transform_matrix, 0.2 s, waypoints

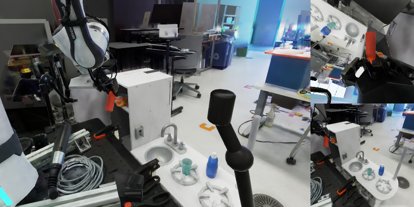R 409 311 361, 52 13 -84, -49 86 -17, 33. Camera 126 -460 677, 51 75 -42, 83 -56 0
matrix: -0.700 -0.486 0.524 0.409 -0.500 0.857 0.126 0.311 -0.510 -0.174 -0.842 0.361; gripper: 0.033

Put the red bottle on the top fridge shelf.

matrix: -0.659 -0.409 0.630 0.442 -0.359 0.908 0.215 0.340 -0.661 -0.085 -0.746 0.322; gripper: 0.000
